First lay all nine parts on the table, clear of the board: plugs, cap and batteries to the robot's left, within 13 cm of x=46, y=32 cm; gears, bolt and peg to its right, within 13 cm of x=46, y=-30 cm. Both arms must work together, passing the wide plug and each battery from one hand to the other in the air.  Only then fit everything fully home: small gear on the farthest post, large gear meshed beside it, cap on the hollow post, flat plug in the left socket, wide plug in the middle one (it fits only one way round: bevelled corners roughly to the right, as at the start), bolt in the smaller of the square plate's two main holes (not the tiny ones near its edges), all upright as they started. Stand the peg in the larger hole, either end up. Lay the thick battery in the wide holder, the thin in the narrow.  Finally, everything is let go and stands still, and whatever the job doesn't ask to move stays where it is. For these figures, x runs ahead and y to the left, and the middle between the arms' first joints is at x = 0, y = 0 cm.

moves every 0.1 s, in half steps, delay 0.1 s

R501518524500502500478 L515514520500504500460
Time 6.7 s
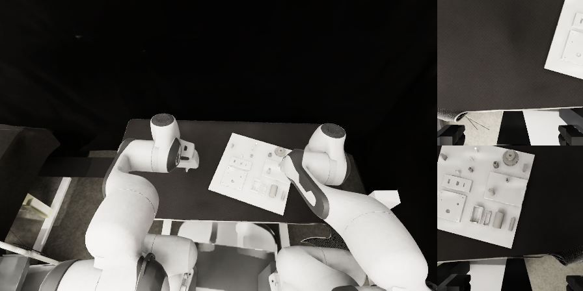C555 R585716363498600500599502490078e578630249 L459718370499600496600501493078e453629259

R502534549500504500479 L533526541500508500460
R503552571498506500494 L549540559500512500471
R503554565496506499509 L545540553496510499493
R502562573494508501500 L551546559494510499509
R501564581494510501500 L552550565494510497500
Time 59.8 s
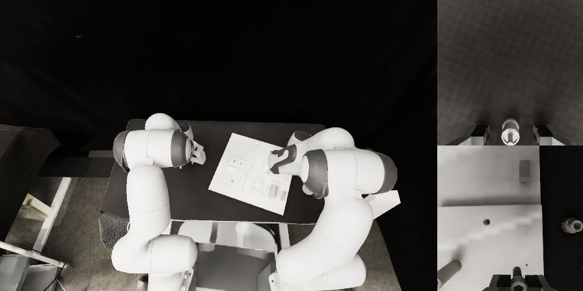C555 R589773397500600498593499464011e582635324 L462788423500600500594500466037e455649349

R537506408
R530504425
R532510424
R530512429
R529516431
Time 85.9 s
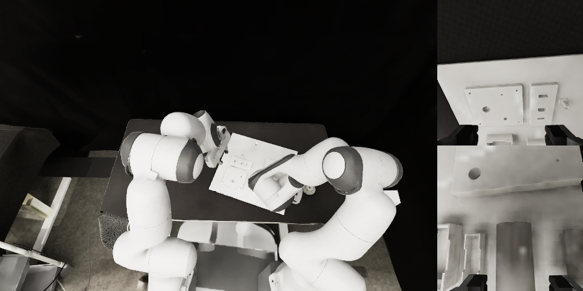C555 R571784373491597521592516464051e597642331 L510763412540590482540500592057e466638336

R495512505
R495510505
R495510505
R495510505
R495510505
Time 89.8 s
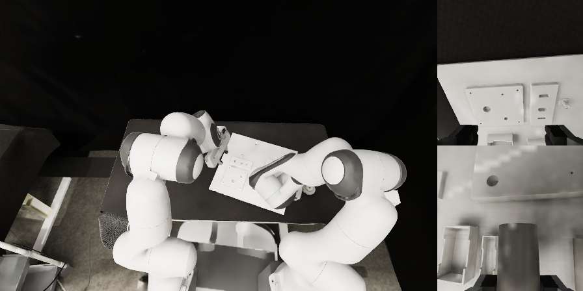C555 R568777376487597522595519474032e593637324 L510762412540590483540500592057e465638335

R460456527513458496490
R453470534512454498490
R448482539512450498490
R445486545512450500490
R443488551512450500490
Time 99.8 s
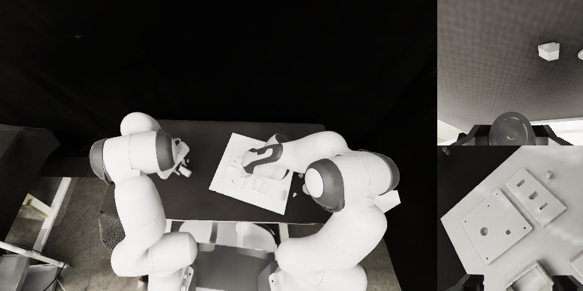C555 R548766392474596501584522549057e581632318 L456771397552579469552500586032e446639337

R543502463492524487500 L424528462497514494490
R546502462492526485500 L422530461497514494490
R550504460492530483500 L417534459495516493490
R541502463494524485500 L428530468497514496490
R550506456496530483500 L435542473497514494490
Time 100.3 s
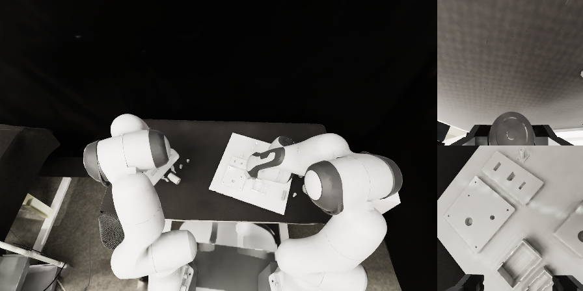C555 R555768388480598499592520534057e581631316 L442776389554576464555500584032e441642340

R559508451496538481500 L442554480497514494490
R572512445499546478500 L457558488497514496490
R578514442503550476500 L471560494496512497490
R577516440509552477500 L480544501498510500490
R575516439513552480500 L485528504500508500490
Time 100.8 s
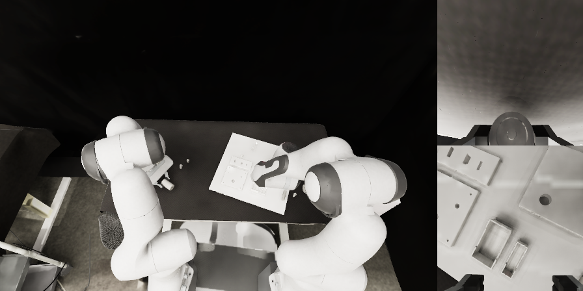C555 R566771381490600500599510507057e581630313 L437784386556574461557500582032e437646344

R571518439515552482500 L485514506502508502490
R564518442516550484500 L487506506502508502490
R544510456513538490500 L487504504504508503490
R534510460515534494500 L488504502502508502490
R523512467515530496500 L490504501502506502490
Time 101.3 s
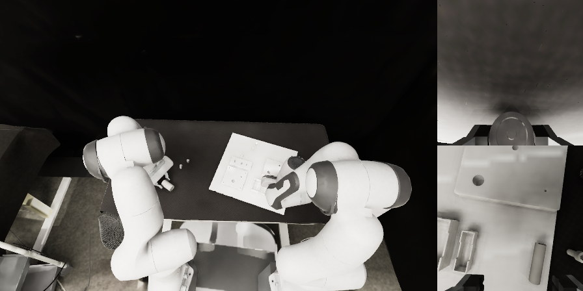C555 R579775374502600509598500480057e580629313 L436785387555574461558500581032e437648345

R522516469514528498500 L492504501
R514518472510522499500 L494506501
R505526478506516501500 L496506499
R502532484504512501500 L498504500
R501536490504508501500
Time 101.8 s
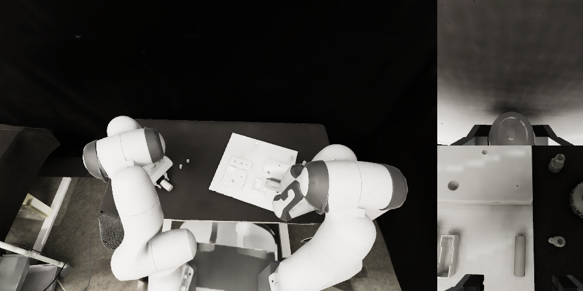C555 R582775371505599514594500467057e577630314 L435786387554574460560500580032e437648346

R503540490504508501500
R503542490502508498500
R503542490502508498500
R503536492502508498500
R501528494502506500500
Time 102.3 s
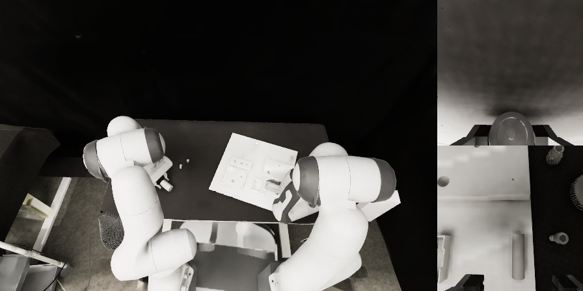C555 R583779370506599515593500464057e575632318 L435786387554574460560500580032e436649346

R503522496
R502516498
R502514500
R502514500
R502514498
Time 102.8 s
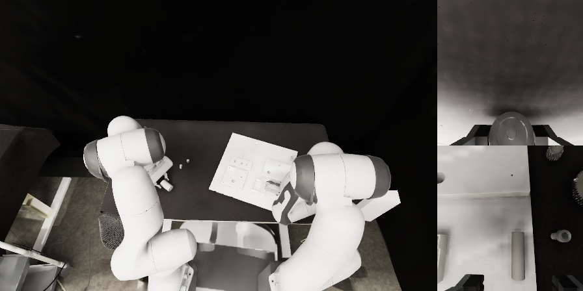C555 R583780369506599516593500463057e574633320 L435786387554574460560500580032e437649346

R502514498
R502510500
R500504502
hold
R497496504
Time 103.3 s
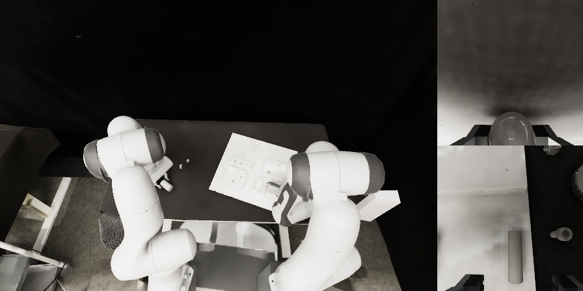C555 R583782369506599516593500462057e573635323 L435786387554574460560500580032e437649346

R496496501
R498496500
R498496498
R500496498
R500496498
R500496498
R500496498
R500496498
R500496498
R500496498
R500496498
R498496498
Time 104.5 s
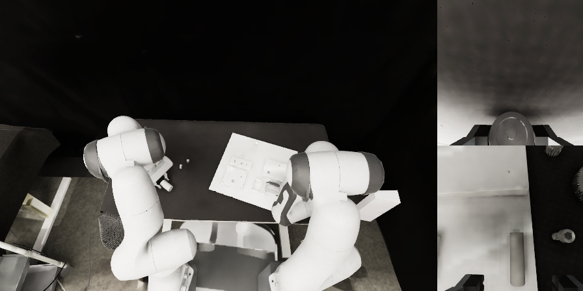C555 R583782369506599516593500462057e573635323 L435786387554574460560500580032e437649346

R498496498
R498496498
R500510498500498500482 L502498500500500500525
R500526498500498500482 L502498500500500500525
R502530498500498500495 L502498500500500500525
R504534501500498498508 L502498500500500500507
R506534501 L500476500
R506532503 L500454500
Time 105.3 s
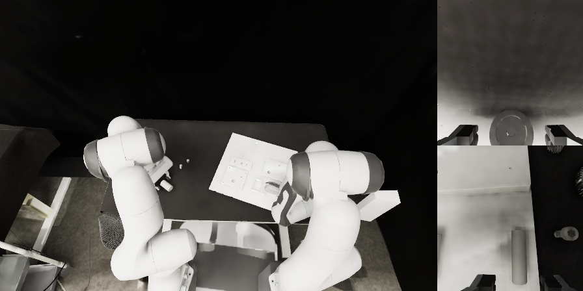C555 R583783369506599516593501462037e573635324 L435786387553574460560500580057e437648345

R504530503 L500432498
R503526504 L503416494
R503524506 L526422501499498504500
R503524504 L551434511501496506500
R504522503 L572448518501494508500
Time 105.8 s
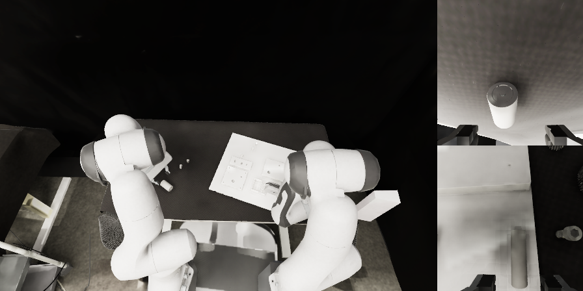C555 R583785369506598517593501462037e572637327 L437774390553576462559499581057e440643340

R502516500 L590464524503494508500
R500508498 L595474531505490509500
L594482533507488507500
R498494498 L568490521505490505500
R500492498 L566492521505490505500
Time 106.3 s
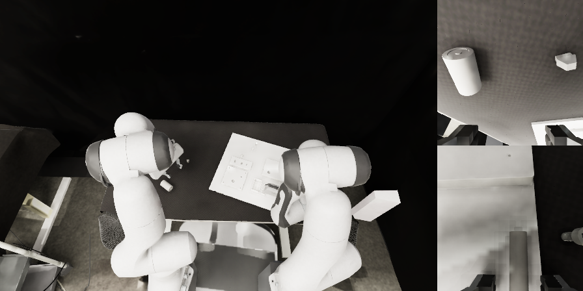C555 R583788369507598516593499463037e570640330 L453768396549580465557501582057e446638336

R502492498 L567492525505488505500
R502492498 L578490533505486505500
R502492498 L564490523504488503500
R502492498 L569490525506490503500
R502492498 L571490530505488505500
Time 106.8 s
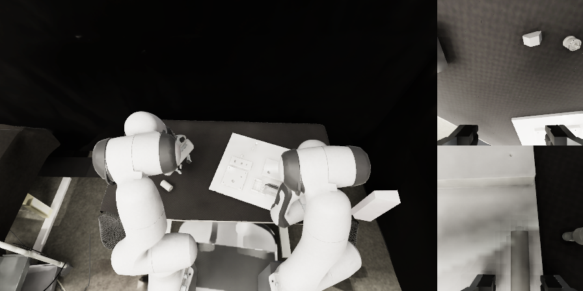C555 R583788369507598516593499463037e570640330 L465767401547583469553502585057e451637336

R502492498 L582490535507488505500
R500492498 L565492527504490503500
R498492498 L571492530504490503500
R498494498 L572492534506488503500
R499496496 L581492541505486505500
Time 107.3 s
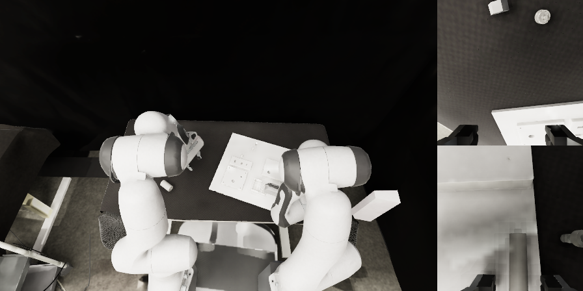C555 R583787370507598517593500463037e570640330 L477766406544586473549501587057e455637335

R499498494 L564494533504490503500
R501498494 L570496534504490503500
R501500496 L574498536504490503500
L583500539505488505500
L568504531504490503500
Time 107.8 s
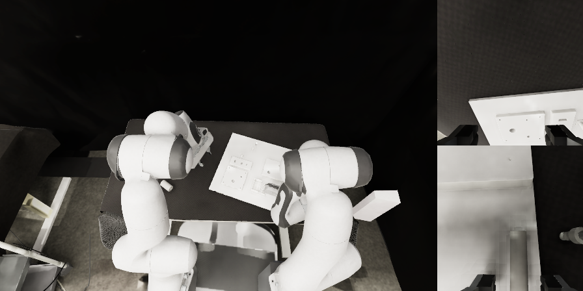C555 R583787369507598516593500463037e570639329 L491763411541589478545501589057e459637335

L569508523502490502500
L562514518502492500500
L556516516500492500500
L554516515500492500500
L543518514500494498500
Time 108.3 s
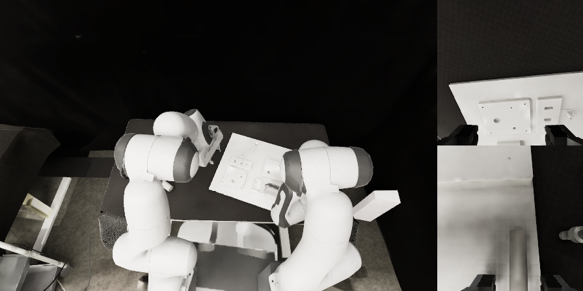C555 R583787369507598516593500463037e570639329 L502761412539590482543500590057e463637334

L535518511500494498500
L529520508498494498500
L527520506499494496500
L528520504499496496500
L528520504499496496500
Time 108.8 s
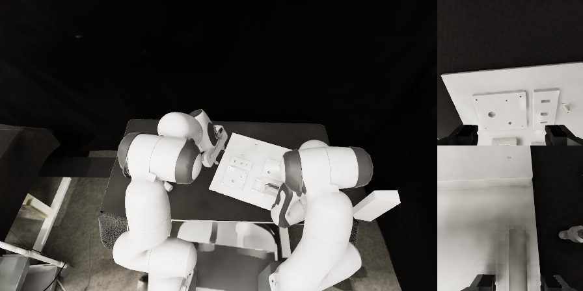C555 R583787369507598516593500463037e570639329 L506761412539591483542499591057e465637334

L526520501
L524520501499496496500
L520518503498496498500
L514518504498496498500
L509518505498494498500
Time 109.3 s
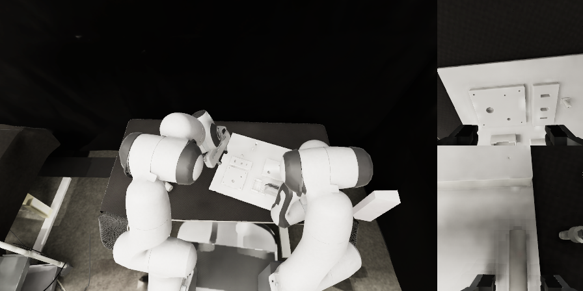C555 R583787369507598516593500463037e570639329 L509761411539591483542499591057e466637334

L507518507498494498500
L505520507498496498500
L505520505
L505518505
L505514505
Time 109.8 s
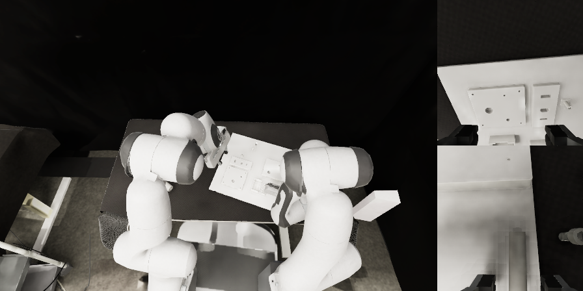C555 R583787369507598516593500463037e571639329 L510763411539590483541500591057e466638335

L505506507
L503500508
L501496506
L499496504
L498496500
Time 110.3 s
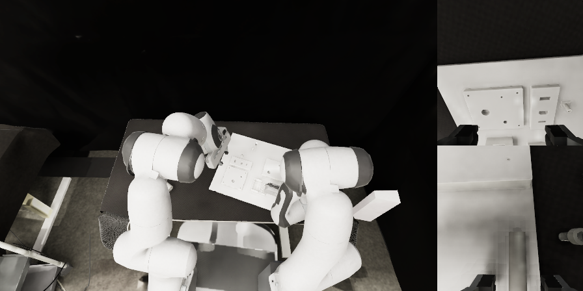C555 R583787369507598516593500463037e571639329 L511764412540590483540499592057e466639336

L498498498
L499498496
L499498496
L499498496
L499498496
L499498496
L499498496
L499498496
L498498498
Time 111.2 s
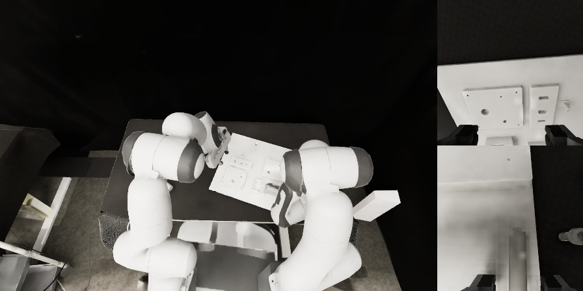C555 R583787369507598516593500463037e571639329 L511764412540590483541499591057e466639336

hold
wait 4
R500500500500500500462 L498498498500500500482
R500500500500500500462 L498498498500500500482
R500500500500500500477 L498498498500500500493
R500500500500500500486 L498498498500500500510
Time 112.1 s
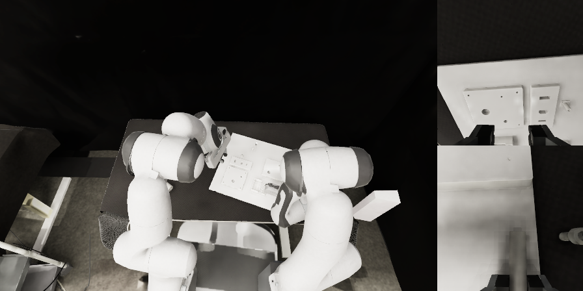C555 R583787369507598516593500463014e571639329 L510764412540590483541500591036e466639336

R500500500500500500486
R500500500500500500486
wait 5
R500476500
R500454500
R485438510497486496490
R469426518493470493490
